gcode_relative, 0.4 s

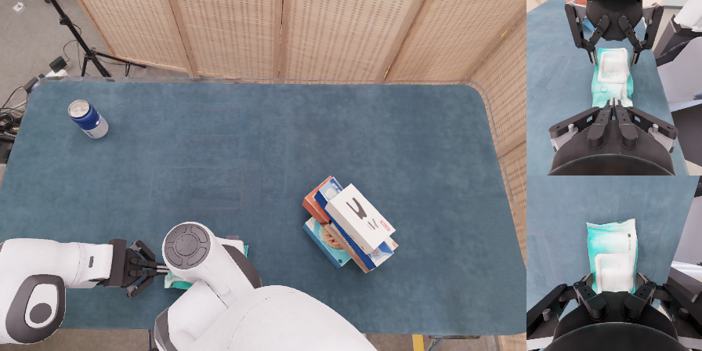R 316 135 49, -1 8 -100, -99 -16 0, 85. L 297 241 39, 10 -67 -74, -98 -18 2, 1. Camera 262 -13 864, 35 5 -94, 13 -99 0

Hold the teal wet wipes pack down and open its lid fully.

T1 G91 G1 X0.0 Y0.0 Z0.0 A0.0 B0.0 C0.0 S84.6
T2 G91 G1 X-0.2 Y-0.3 Z0.5 A0.0 B0.0 C0.0 S0.2
